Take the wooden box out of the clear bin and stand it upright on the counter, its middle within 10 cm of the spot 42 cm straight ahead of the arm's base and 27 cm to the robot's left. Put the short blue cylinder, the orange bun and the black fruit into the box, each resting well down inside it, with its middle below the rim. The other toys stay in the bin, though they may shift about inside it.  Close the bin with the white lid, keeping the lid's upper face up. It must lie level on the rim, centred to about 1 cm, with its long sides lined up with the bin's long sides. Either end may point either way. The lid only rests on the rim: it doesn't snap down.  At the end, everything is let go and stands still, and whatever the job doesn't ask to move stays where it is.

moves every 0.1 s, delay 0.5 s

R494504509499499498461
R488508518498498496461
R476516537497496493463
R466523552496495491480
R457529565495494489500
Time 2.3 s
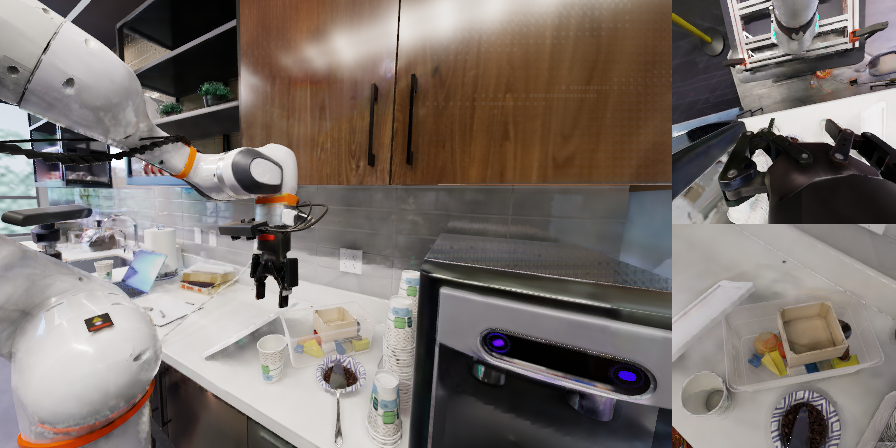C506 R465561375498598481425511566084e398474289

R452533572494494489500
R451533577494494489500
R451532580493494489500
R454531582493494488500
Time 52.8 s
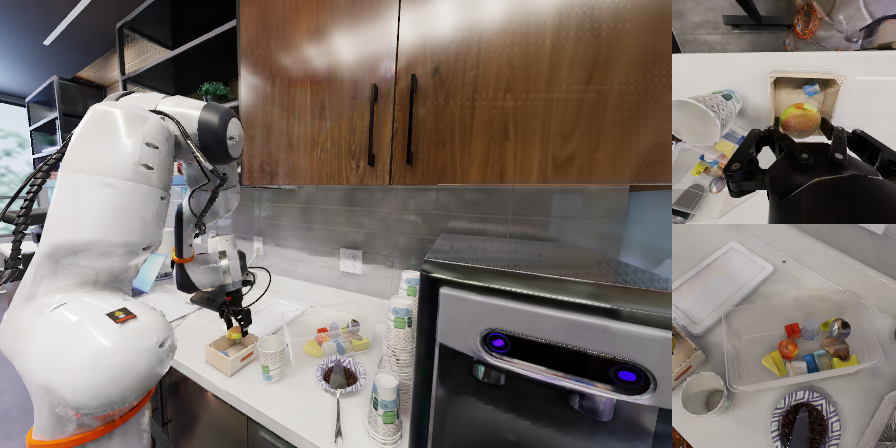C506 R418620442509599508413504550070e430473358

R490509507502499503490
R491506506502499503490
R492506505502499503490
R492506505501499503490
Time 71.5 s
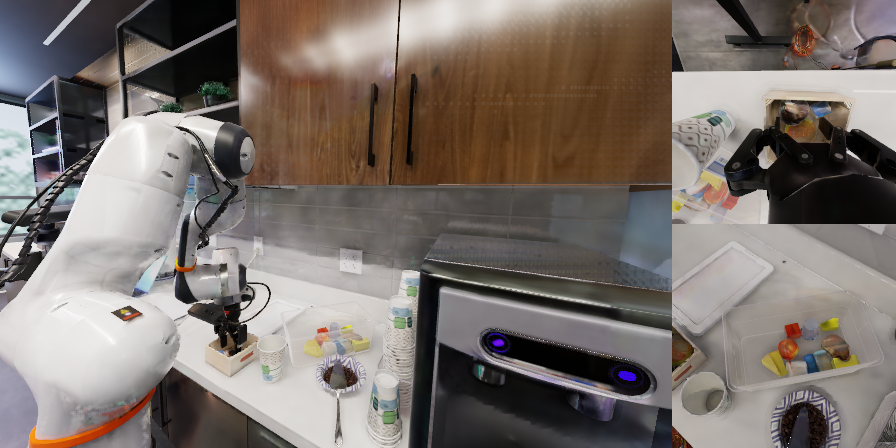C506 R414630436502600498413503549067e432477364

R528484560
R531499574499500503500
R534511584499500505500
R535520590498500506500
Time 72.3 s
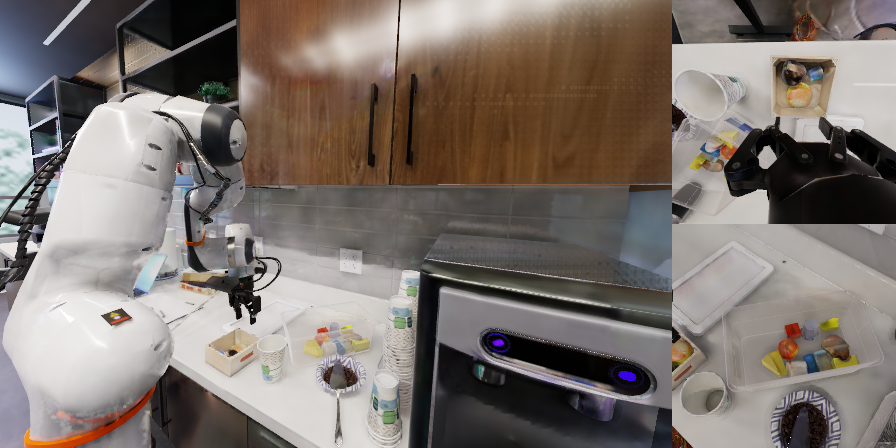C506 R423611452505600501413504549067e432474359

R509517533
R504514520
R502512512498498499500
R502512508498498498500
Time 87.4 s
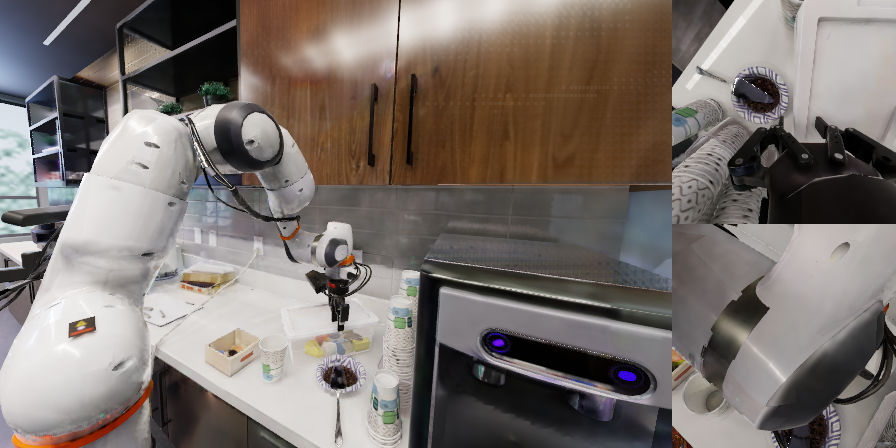C506 R504606439499600499466501594056e450476354

R476487488502501502500
R484496492502501503500
R489501495502501503500
R492503497502501503500
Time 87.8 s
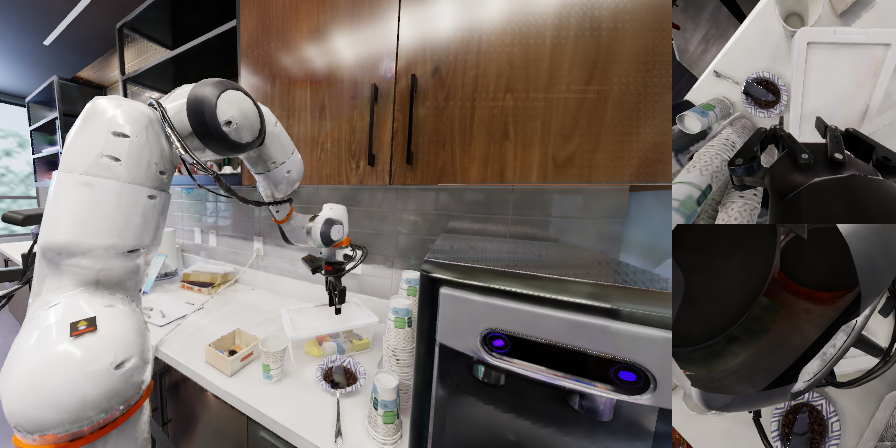C506 R500591439501600498465502594056e444471348

R493502498502501503500
R493502499502501503500
R495501499
R497500499
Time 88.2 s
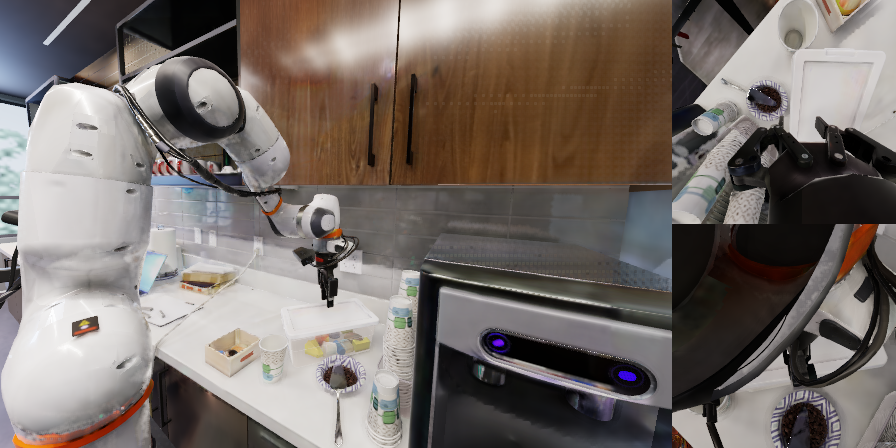C506 R494586436502600498465503594056e438468343

hold
hold
hold
hold
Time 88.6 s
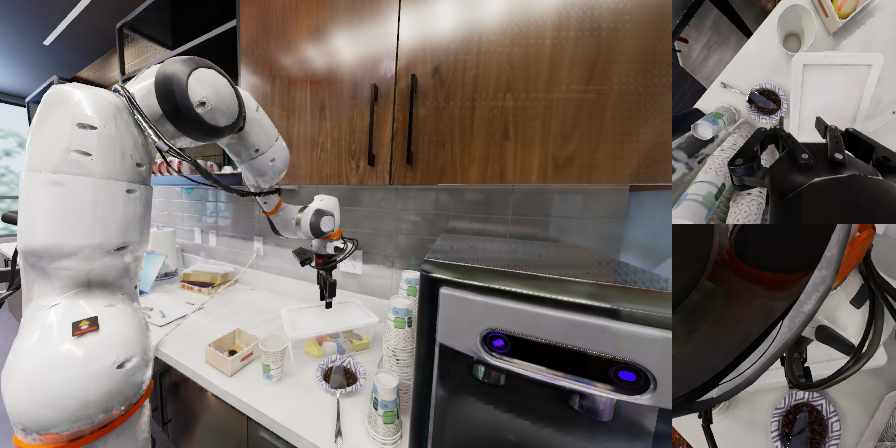C506 R493587436500600498467502594056e438468343

hold
hold
hold
hold
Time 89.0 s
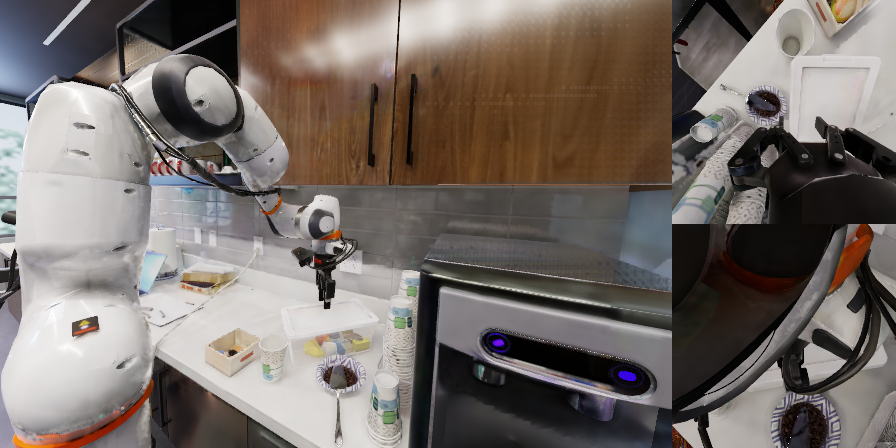C506 R492587435498600499466501594056e438468343

hold
hold
hold
hold
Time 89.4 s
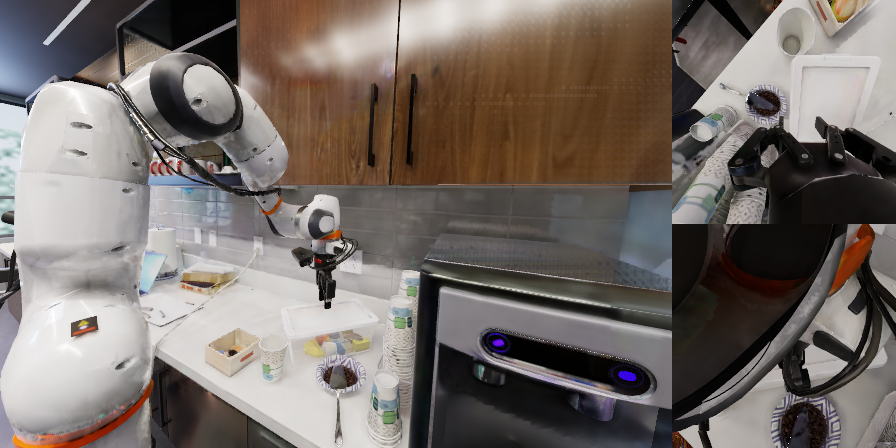C506 R492586435499600499466500594056e437468342

hold
hold
hold
hold
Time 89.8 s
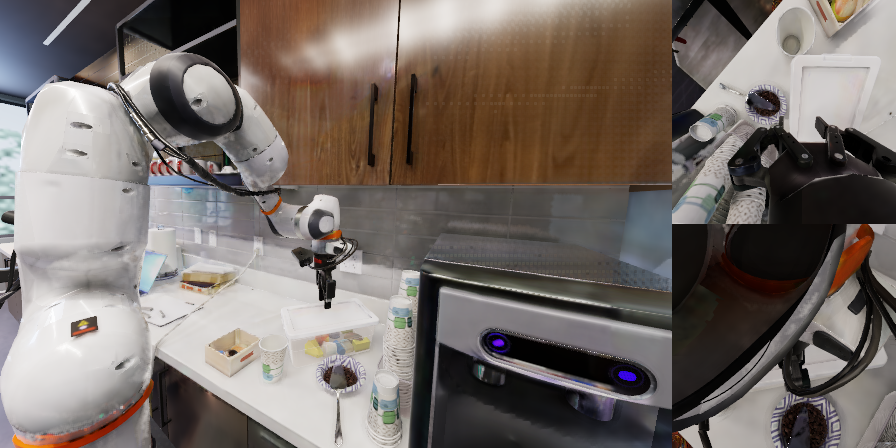C506 R492586435499600499466500594056e437468342

hold
hold
hold
hold
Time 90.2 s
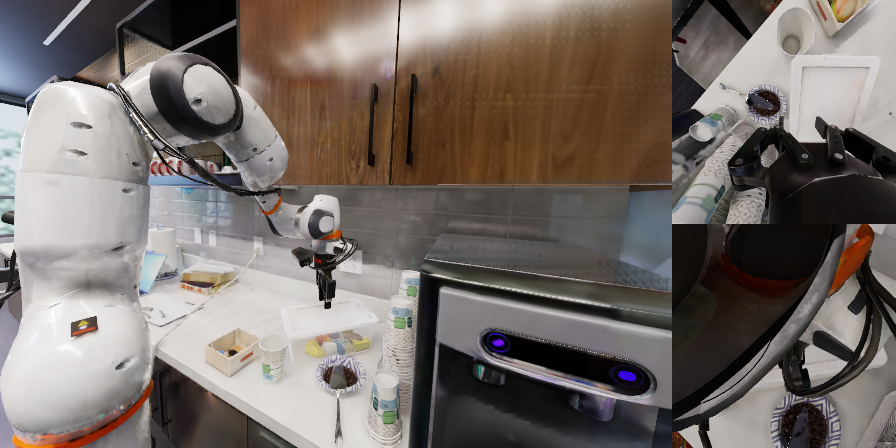C506 R492586435499600499466500594056e437468342

done
